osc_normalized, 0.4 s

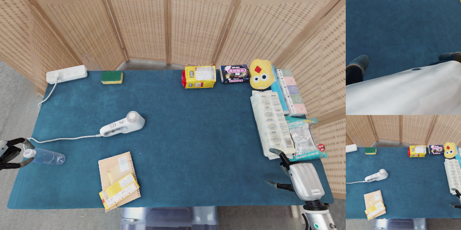R 305 -380 151, 40 51 -76, 91 -12 40, 102, tips 13 60 148, 11 155 151, -5 80 82, -21 79 76, -36 78 70. L 329 508 165, 18 -59 -79, 96 30 0, 30, tips -10 92 126, 5 119 150, 12 74 84, 26 81 77, 40 82 66. Camera 269 -17 749, 36 1 -93, 2 -100 0

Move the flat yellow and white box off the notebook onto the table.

[0.000, 0.000, 0.000, 0.000, 0.000, 0.000, -0.99, 0.000, 0.000, 0.000, 0.000, 0.000, 0.000, 0.000, 0.000, 0.000, 0.000, 0.000, 0.000, 0.000, 0.000, 0.000, 0.000, 0.005, 0.003, -0.009, -0.002, 0.002, -0.38, 0.008, -0.066, 0.064, -0.017, 0.106, 0.020, 0.000, 0.000, 0.000, 0.000, 0.000, 0.000, 0.000, 0.000, 0.000]
